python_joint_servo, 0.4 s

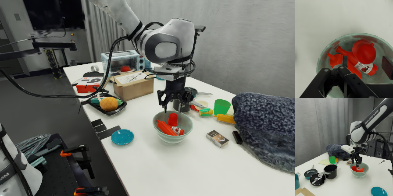R joints 24 20 -30 -120 13 137 105, 578 -53 117, 0 0 -100, 88 -48 0, 61. Camera 212 -412 470, 47 72 -50, 84 -55 0
arm.servo_j([0.422, 0.347, -0.528, -2.095, 0.232, 2.389, 1.827])
arm.gripper.move(0.061)

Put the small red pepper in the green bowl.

arm.servo_j([0.458, 0.196, -0.570, -2.022, 0.117, 2.186, 1.932])
arm.gripper.move(0.088)
